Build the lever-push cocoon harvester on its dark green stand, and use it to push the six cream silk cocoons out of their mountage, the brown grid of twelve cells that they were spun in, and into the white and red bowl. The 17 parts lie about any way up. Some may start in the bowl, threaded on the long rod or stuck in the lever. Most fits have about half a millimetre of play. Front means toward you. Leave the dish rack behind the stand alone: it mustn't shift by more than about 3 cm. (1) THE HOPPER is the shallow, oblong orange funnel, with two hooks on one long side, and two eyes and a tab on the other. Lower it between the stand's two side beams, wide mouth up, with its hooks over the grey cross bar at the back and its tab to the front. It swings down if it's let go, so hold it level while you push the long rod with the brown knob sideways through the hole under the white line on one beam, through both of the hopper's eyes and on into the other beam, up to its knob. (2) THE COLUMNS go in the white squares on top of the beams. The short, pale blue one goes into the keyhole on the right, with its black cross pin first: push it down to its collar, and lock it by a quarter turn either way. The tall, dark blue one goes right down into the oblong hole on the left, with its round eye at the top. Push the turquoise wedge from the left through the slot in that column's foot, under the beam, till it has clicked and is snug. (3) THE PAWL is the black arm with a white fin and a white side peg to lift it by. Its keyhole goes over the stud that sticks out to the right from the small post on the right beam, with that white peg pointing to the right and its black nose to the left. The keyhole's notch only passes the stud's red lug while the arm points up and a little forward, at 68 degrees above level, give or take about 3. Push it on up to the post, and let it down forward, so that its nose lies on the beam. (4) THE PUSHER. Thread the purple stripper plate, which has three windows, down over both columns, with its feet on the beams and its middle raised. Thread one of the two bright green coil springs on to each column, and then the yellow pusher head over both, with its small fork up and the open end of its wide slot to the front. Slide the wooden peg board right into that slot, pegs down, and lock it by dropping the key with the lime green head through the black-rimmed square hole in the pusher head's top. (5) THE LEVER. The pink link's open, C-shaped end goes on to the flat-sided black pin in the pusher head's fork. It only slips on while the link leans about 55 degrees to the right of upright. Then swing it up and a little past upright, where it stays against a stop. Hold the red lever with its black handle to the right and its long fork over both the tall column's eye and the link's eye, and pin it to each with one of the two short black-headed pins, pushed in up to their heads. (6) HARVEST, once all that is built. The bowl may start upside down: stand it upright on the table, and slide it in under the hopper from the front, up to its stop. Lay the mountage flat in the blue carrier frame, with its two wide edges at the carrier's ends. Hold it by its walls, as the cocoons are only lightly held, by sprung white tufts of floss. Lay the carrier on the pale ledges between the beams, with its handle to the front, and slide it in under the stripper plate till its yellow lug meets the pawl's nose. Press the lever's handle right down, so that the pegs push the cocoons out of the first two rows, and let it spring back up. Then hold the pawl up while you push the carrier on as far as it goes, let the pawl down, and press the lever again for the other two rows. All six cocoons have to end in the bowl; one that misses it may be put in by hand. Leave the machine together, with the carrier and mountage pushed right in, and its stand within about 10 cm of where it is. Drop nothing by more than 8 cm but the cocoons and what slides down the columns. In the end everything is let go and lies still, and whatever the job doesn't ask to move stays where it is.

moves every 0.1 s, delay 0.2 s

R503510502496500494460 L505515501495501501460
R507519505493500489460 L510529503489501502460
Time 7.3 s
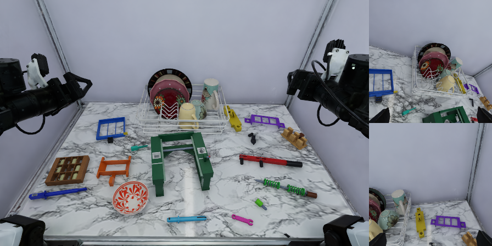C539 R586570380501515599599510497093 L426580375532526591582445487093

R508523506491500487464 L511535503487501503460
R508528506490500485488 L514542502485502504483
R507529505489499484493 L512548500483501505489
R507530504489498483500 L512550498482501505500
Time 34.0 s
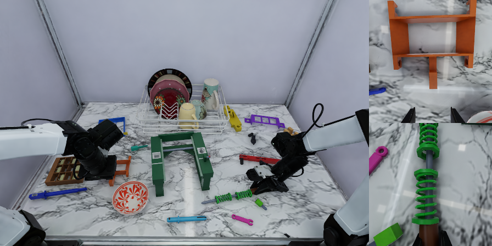C539 R563664345440579484477501597018 L436651350498596527600500507038

R498502503504501498490
R499502503504501498490
R499502503504501498490
R499501503504501498490
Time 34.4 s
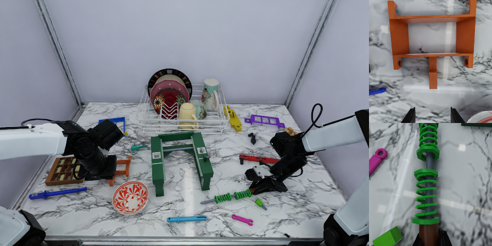C539 R563664345440579485477501597018 L436651350498596527600500507038

R500501504503501498490
R501502503
R502502503
R502502502
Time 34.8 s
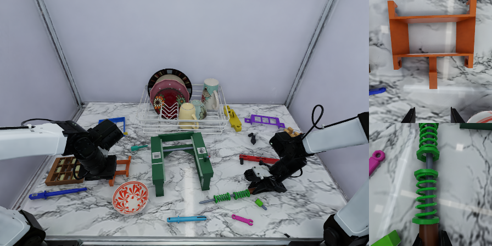C539 R562664345440579487477499597018 L436651350498596527600500507038

R502502502
R502502501
R502502501
R502502501
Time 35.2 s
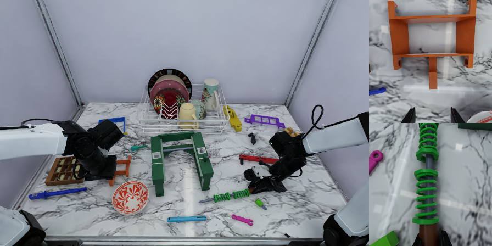C539 R562664346440579487478498597018 L436651350498596527600500507038

R502502500
R502502500
R502502500
R502502500
R502502500
R502501500
R502501500
R502501500
R502501500
R502501500
R502501500
R502501500
R502496500
R501491500500500497490
R501482500503499493490
R500474499504499489490
R499466499507499485490
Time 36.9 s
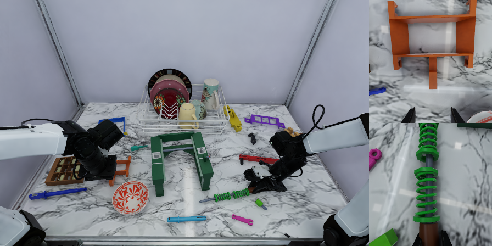C539 R562664346442581489478497597018 L436651350498596527600500507038

R497462498507500483490
R495462495506500481490
R494462493505500481490
R492464491504500481490
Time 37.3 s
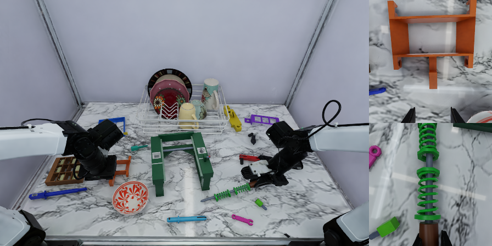C539 R562655348457590499474489596018 L436651350498596527600500507038

R492466490504501481490
R492469489504501481490
R492472489504501481490
R493477489502501484490
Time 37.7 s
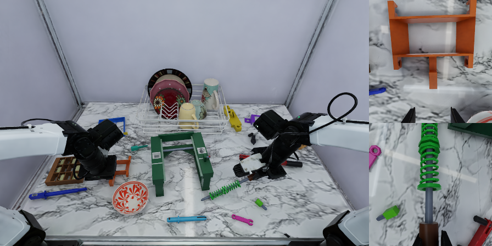C539 R559645348477597509469484594018 L436651350498596527600500507038

R493481488500500485490
R496490487496500491490
R498496488494500495490
R501501488492501498490
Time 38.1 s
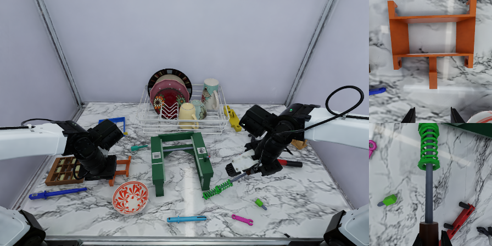C539 R556637348494598520466479592018 L436651350498596527600500507038

R500501488492500499490
R500501488492499500490
R499502488492499500490
R499502488492498500490
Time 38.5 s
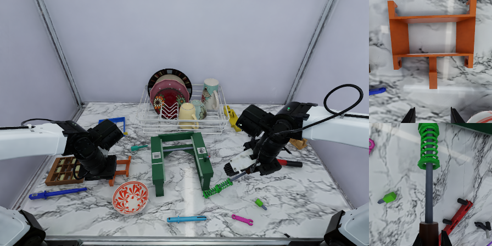C539 R556636348496598521467479592018 L436651350498596527600500507038

R498502489493498500490
R499502489493498501490
R499503489494498501490
R498503491495498501490
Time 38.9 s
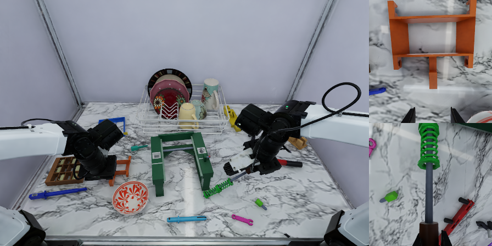C539 R556636348498598520468481593018 L436651350498596527600500507038

R499502494496498501490
R498502497
R498501500
R498500502
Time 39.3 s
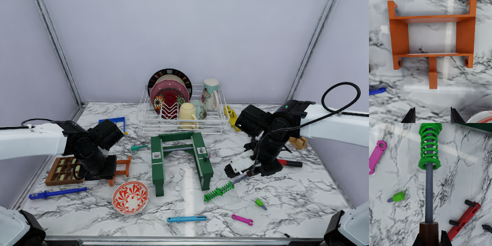C539 R556636345498599515467485593018 L436651350498596527600500507038

R498500503
R498500503
R499500503
R499500503
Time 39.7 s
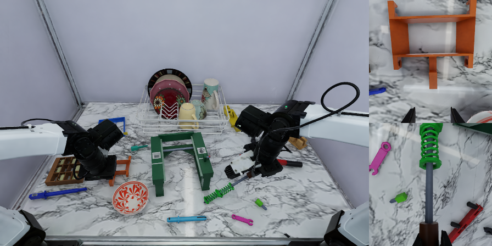C539 R556636344497599513466487593018 L436651350498596527600500507038

R499500503
R499500503
R499500502
hold
R504498503
R508496504501501502490
R513493505
R517490504
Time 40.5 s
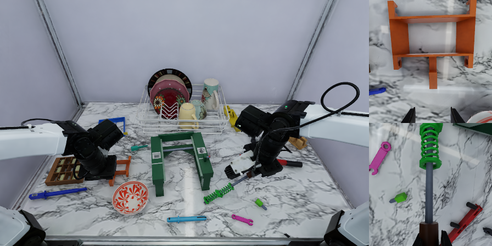C539 R556637345497599513465487593018 L436651350498596527600500507038

R521489504501501503490
R524489503501500504490
R525490503501500505490
R524492502501499505490
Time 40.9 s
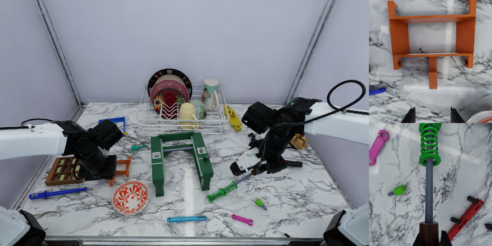C539 R561636347497599513467487593018 L436651350498596527600500507038

R522493502501498505490
R521494502501498504490
R520494502502498504490
R521494502502498503490
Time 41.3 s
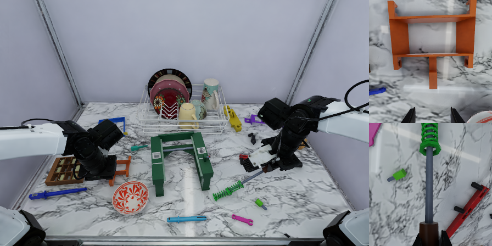C539 R570635348495599512468487594018 L436651350498596527600500507038

R521494502502498503490
R522493503502498503490
R521493503502498503490
R521492503502497503490
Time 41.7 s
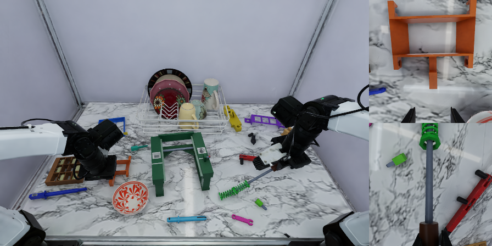C539 R579635350495599512468487594018 L436651350498596527600500507038

R520490502502497503490
R519489502502497503490
R512489501502498503490
R509487502503498503490
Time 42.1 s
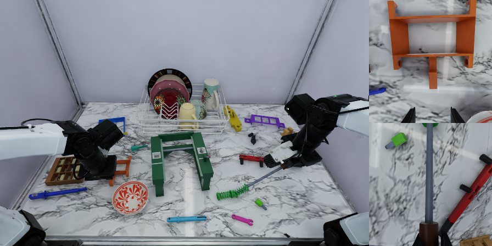C539 R586634351495599512468487594018 L436651350498596527600500507038

R507485503503498503490
R507483504504499503490
R506482505505499503490
R506480506505499504490
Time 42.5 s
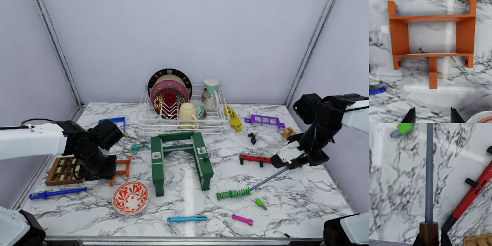C539 R590634351495599510467489594018 L436651350498596527600500507038

R508478506504499505490
R506479506504500505490
R501483505504499504490
R496489503503499503490
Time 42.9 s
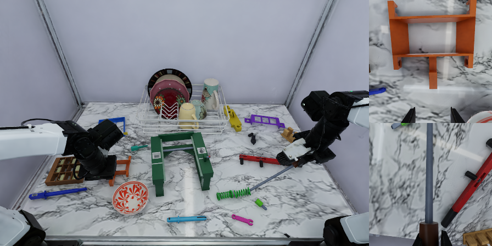C539 R594632352494599510467488594018 L436651350498596527600500507038

R495490503503499503490
R495490503503500503490
R495490504504500503490
R496491504503500503490
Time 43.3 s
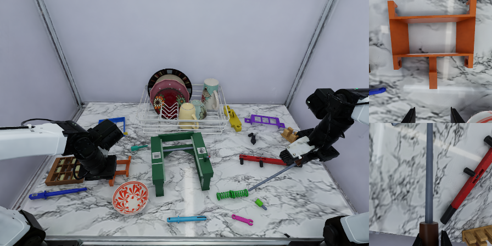C539 R595630352493599510467488594018 L436651350498596527600500507038

R497493503503501502490
R499495501
R500497500
hold
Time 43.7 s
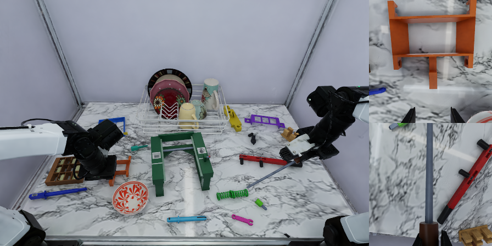C539 R594629353490599512467485593018 L436651350498596527600500507038

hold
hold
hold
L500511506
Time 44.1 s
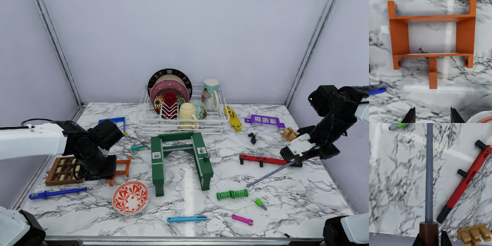C539 R594628353490599513467484593018 L436651350498596527600500507038

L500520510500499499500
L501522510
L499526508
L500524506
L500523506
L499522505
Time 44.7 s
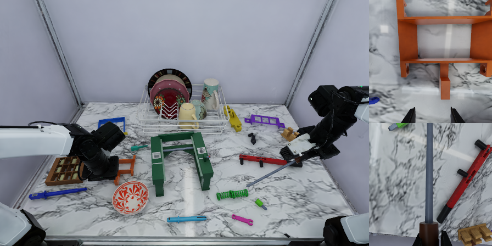C539 R594628353490599513467484593018 L436656353498596528600500509038

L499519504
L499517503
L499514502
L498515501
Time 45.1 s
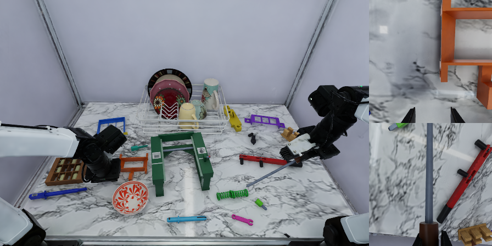C539 R594628353490599513468484593018 L437660354498596528600499509038

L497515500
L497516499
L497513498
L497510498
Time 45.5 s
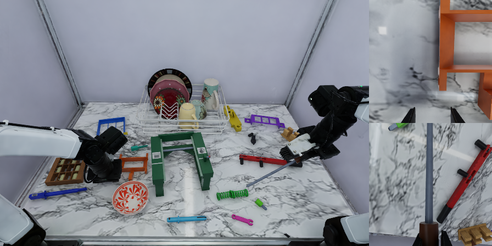C539 R594628353490599513468484593018 L437662355498596528600499509038

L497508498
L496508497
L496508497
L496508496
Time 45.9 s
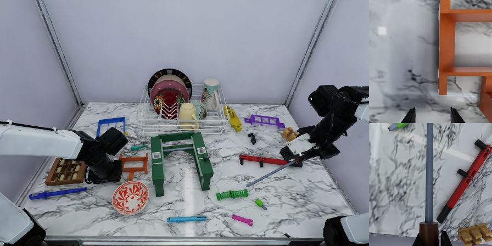C539 R594628353490599513468484593018 L437663356499596529600499509038

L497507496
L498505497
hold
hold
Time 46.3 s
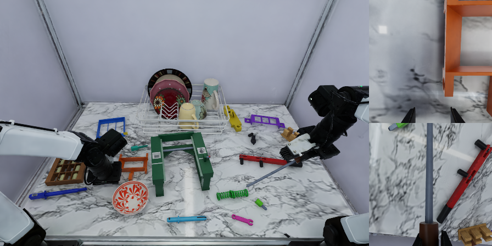C539 R594628353490599513468484593018 L436665355498596527600500508038

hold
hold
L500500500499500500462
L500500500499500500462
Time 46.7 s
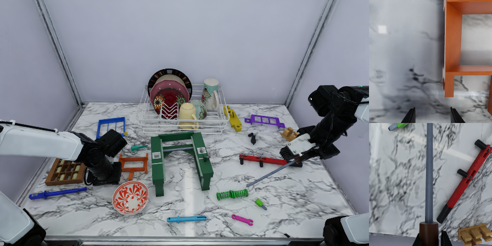C539 R594628353490599513468484593018 L436665355499596527600499508038

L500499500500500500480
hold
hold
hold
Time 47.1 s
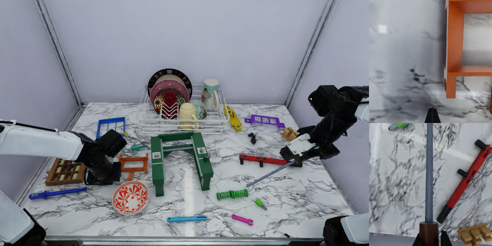C539 R594628353490599513468484593018 L436665355498596527600500508000

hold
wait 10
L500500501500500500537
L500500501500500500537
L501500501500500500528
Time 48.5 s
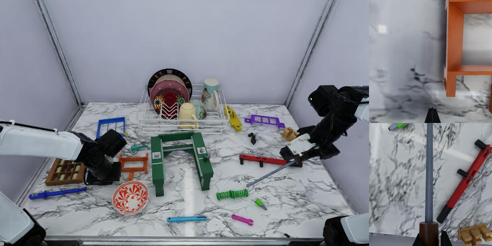C539 R594628353490599513468484593018 L436665355498596527600500508004

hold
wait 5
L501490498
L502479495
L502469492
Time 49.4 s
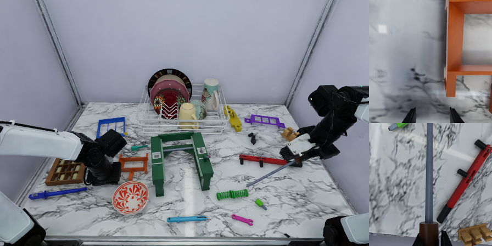C539 R594628353490599513468484593018 L436665355498596527600500508036

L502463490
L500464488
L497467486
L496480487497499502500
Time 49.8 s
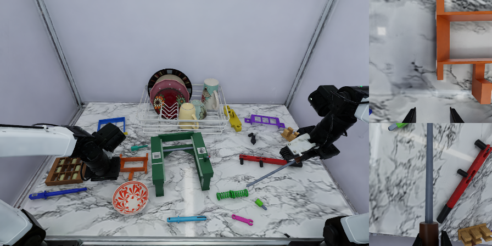C539 R594628353490599513468484593018 L437656354500596528600498507036

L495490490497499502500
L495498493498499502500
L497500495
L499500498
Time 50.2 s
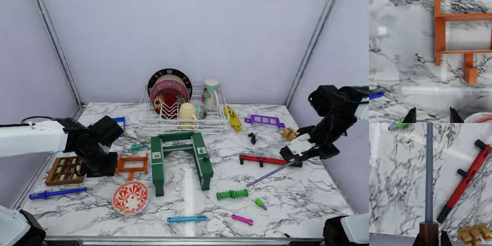C539 R594628353490599513468484593018 L437650352500596527600499506036

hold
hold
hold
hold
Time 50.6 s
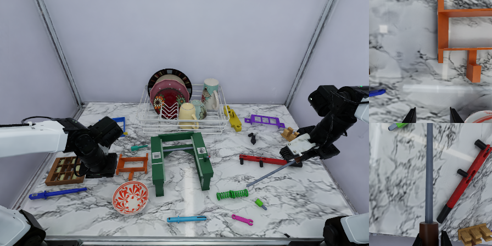C539 R594628353490599513468484593018 L436650351499597526600499507036

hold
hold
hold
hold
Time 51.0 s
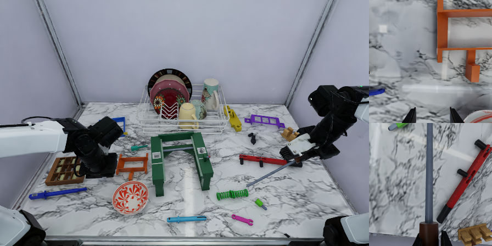C539 R594628353490599513468484593018 L437649351499596526600499507036

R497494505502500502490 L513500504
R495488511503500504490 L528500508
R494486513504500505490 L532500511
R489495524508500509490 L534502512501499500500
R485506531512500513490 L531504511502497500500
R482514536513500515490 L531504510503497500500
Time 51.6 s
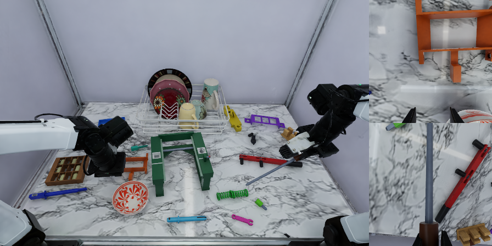C539 R594627355489598514468483593018 L444649352500597526600499505036

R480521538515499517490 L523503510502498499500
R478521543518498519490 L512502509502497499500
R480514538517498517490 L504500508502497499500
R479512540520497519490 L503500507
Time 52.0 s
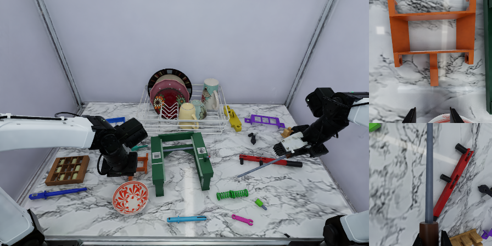C539 R591634362479595522471473592018 L452650353499596527600499505036

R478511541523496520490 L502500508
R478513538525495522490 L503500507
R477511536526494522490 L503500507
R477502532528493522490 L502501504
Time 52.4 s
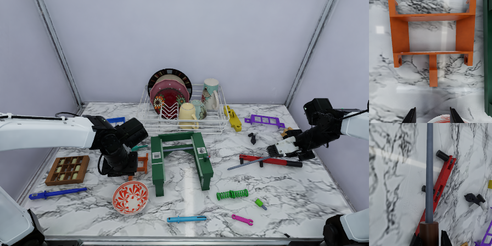C539 R587643369466588534476457587018 L452650353499596527600499507036

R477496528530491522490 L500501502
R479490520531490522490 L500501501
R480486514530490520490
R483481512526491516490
